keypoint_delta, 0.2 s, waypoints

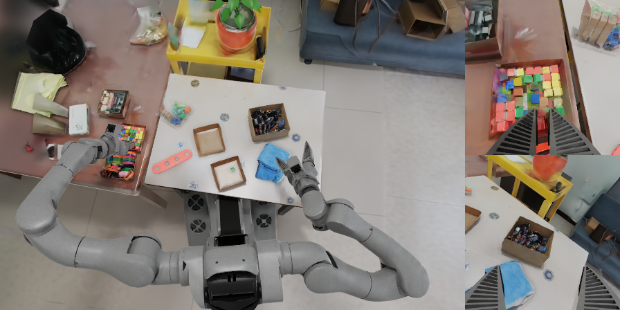R 223 1082 366, -7 61 79, 85 -38 36, 119. L -491 1267 473, 8 91 41, 97 1 -22, 17. Camera 1329, -1 95 31, 100 1 0

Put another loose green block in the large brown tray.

L501503505505499499497500501
